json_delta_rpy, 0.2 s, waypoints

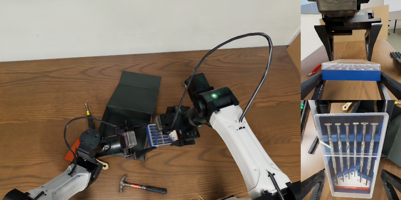R 259 -95 212, -3 53 -85, 98 18 8, 80. L 245 -28 218, 15 -99 -2, -98 -15 -12, 70. Camera 42 -17 870, 46 -3 -89, -7 -100 0

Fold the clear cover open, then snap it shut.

{"right": {"position": {"x": -1.4, "y": 2.4, "z": -8.4}, "rotation": {"roll": 0.2, "pitch": -0.7, "yaw": -0.6}, "grip": 0.88}, "left": {"position": {"x": 0.8, "y": 0.2, "z": 0.8}, "rotation": {"roll": -0.3, "pitch": 0.7, "yaw": 0.4}, "grip": 0.64}}
